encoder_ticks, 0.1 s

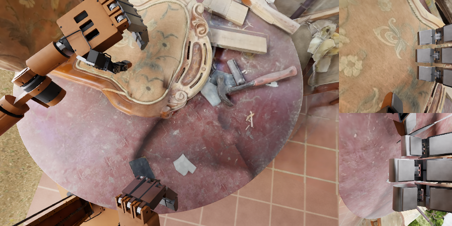R joints 104 -66 -134 -89 -23 -36 13, 328 -37 30, 51 -3 -86, -85 -21 -49, 0, tips -141 -62 119, -108 -69 104, -71 -81 96, -52 -108 84. L joints -61 -94 -105 121 -129 -16 -48, 469 393 114, 8 0 -100, 67 74 6, 61, tips -132 58 130, -154 125 129, -129 152 129, -104 177 117. Camera 433 63 565, 11 18 -98, 87 -50 1
3227,1301,518,1034,1786,1635,2198,0,-141,-62,119,-108,-69,104,-71,-81,96,-52,-108,84,1358,978,857,3420,577,1864,1506,61,-132,58,130,-154,125,129,-129,152,129,-104,177,117

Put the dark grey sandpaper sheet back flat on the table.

3227,1300,518,1034,1786,1634,2198,0,-141,-62,119,-109,-70,104,-71,-82,96,-53,-108,85,1358,979,852,3418,574,1863,1505,60,-132,58,130,-154,125,129,-128,152,129,-103,176,117
